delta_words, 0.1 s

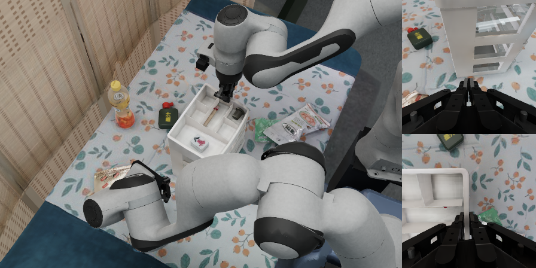R 76 1087 756, 2 100 0, 51 -1 86, 8. L -112 1217 540, 43 71 56, 79 0 -61, 1. Camera 1327, 0 87 50, 100 0 0

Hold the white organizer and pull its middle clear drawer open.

R left 26 down 6 away 3 tipaway 0 close 8 L right 0 tipaway 0 close 1
